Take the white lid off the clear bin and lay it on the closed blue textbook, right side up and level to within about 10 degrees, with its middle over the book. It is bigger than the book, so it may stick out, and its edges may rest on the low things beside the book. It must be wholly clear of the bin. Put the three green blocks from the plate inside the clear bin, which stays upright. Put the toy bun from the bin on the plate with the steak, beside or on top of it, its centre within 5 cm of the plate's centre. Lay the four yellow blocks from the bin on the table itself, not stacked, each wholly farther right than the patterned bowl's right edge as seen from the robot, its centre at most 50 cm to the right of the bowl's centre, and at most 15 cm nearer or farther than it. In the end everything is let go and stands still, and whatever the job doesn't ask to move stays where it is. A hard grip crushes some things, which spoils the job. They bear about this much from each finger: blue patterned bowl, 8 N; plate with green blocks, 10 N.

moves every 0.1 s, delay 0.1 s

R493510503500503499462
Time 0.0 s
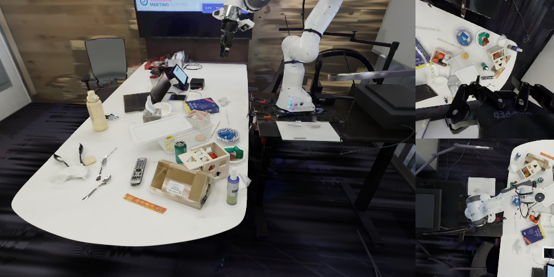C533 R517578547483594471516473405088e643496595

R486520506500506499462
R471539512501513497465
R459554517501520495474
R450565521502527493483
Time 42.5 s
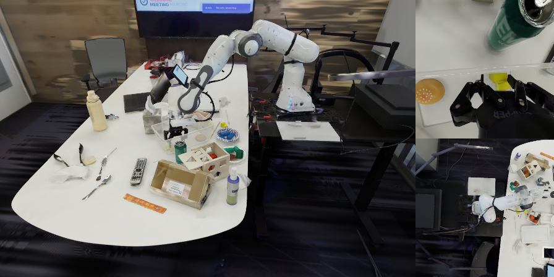C533 R452701537497597475413485453069e543563569

R492508500501499503500
R492508500501499503500
R493508500501499503460
R495507500501499502460
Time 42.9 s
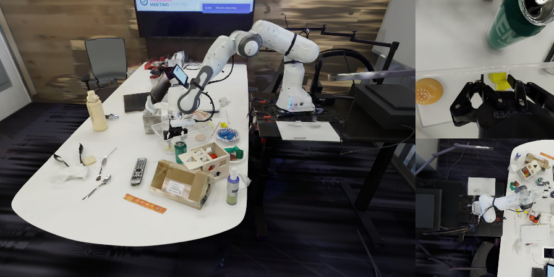C533 R451702537496597475413484453068e543564569

R496505500500499502460
R498502500500499501460
R499500500500500500460
R500500500500500500460
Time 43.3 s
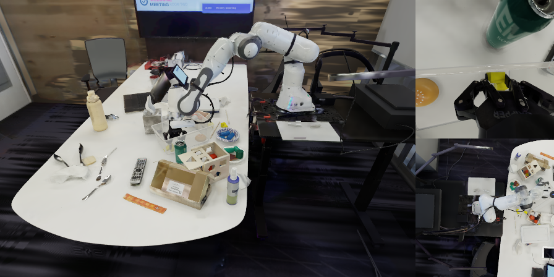C533 R450703537494597475414483452048e542566569

R501500500500500500460
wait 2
R503492501
R505485502
R508469504
R512453506
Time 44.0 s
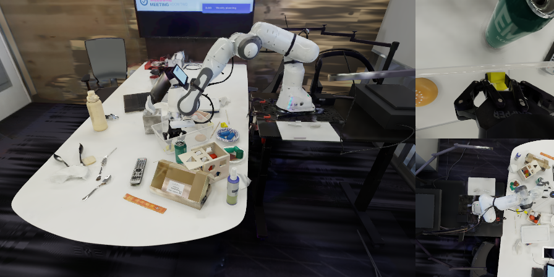C533 R449703537494597475414482452048e543565569

R522432514501496499490
R532418523501492498490
R547419537502486497490
R561426548502482496490
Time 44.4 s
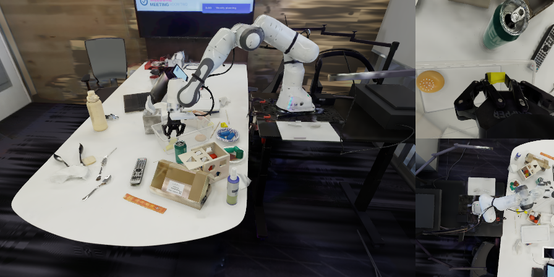C533 R449688539492596475417480448048e545553571

R573438561503477495490
R580447567503474494490
R585454569502471494490
R587458567502470495490
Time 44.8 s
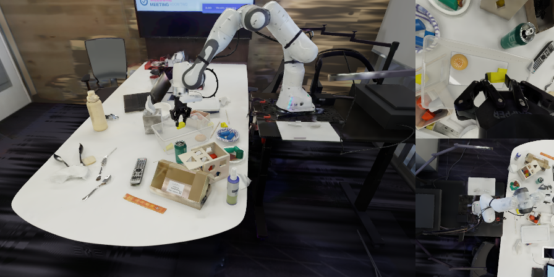C533 R461673555498597477430482430048e552534578

R591465563502468496490
R594470560502467496490
R598480554502466496490
R601488550502466496490
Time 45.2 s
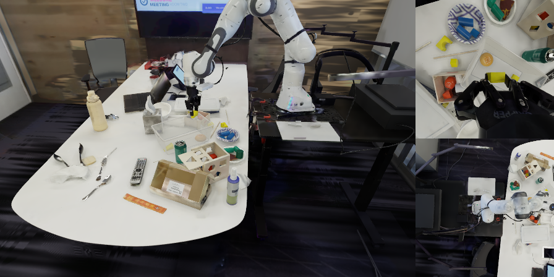C533 R481666575507598481456486411048e560520587

R603499544502467496490
R602508540502468497490
R600515536502470499490
R599520533502471499490
